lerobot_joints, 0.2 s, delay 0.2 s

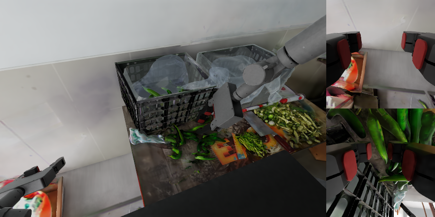R joints 29 58 100 99 143 -9 -58, 563 -397 26, 31 21 -93, -89 40 -20, 52. L joints -82 -90 106 -97 23 45 -29, 704 437 -128, 74 4 -68, 4 -100 -2, 106. Torso joints 499. Base. Head -20 46. Camera 133 -20 706, 66 -24 -71, -34 -94 0
{"right_j1.pos": 29.1, "right_j2.pos": 58.1, "right_j3.pos": 100.4, "right_j4.pos": 98.6, "right_j5.pos": 142.7, "right_j6.pos": -8.5, "right_j7.pos": -57.6, "right_grip.pos": 49, "left_j1.pos": -82.1, "left_j2.pos": -90.3, "left_j3.pos": 106.0, "left_j4.pos": -97.0, "left_j5.pos": 22.6, "left_j6.pos": 45.5, "left_j7.pos": -28.7, "left_grip.pos": 100, "t1.pos": 498.9, "forward.pos": 0.0, "left.pos": 0.0, "turn_left.pos": 0.0, "pan.pos": -20.1, "tilt.pos": 45.7}

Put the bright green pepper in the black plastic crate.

{"right_j1.pos": 29.1, "right_j2.pos": 57.4, "right_j3.pos": 101.0, "right_j4.pos": 97.7, "right_j5.pos": 142.2, "right_j6.pos": -10.4, "right_j7.pos": -58.1, "right_grip.pos": 43, "left_j1.pos": -82.1, "left_j2.pos": -90.3, "left_j3.pos": 106.0, "left_j4.pos": -97.0, "left_j5.pos": 22.6, "left_j6.pos": 45.5, "left_j7.pos": -28.7, "left_grip.pos": 100, "t1.pos": 498.9, "forward.pos": 0.0, "left.pos": 0.0, "turn_left.pos": 0.0, "pan.pos": -20.1, "tilt.pos": 45.6}
